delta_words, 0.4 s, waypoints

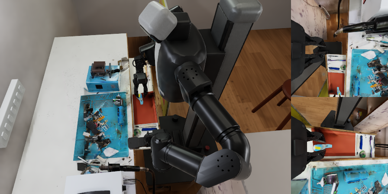R -29 1107 862, 4 95 -30, -99 0 -13, 32. L 52 1022 446, -1 98 21, -10 -21 97, 21. Camera 1107, 0 79 61, 100 0 0

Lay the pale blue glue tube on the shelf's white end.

R right 2 down 8 near 8 tipaway 1 ccw 2 open 1 L right 0 tipaway 0 close 1
